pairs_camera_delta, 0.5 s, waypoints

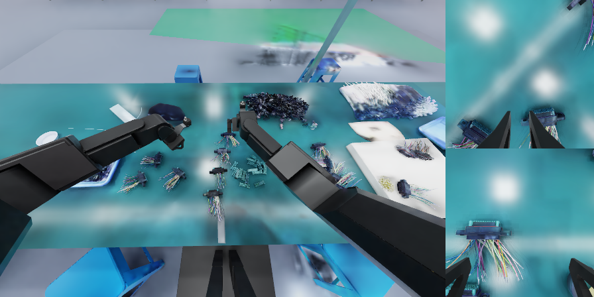R 96 -106 665, 1 8 100, 100 -2 -1, 100. L -200 -13 582, 12 39 91, 71 61 -35, 18. Base. Camera 628, 0 -50 -87

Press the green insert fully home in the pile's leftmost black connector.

R: position x=-3 y=+3 z=-6 rotation rx=+0.2 ry=-0.7 rz=-0.2 grip=+1 | L: position x=+0 y=+0 z=+0 rotation rx=+0.0 ry=+0.0 rz=-0.1 grip=+1 | base forward=+0 left=+0 turn_left=-0.1
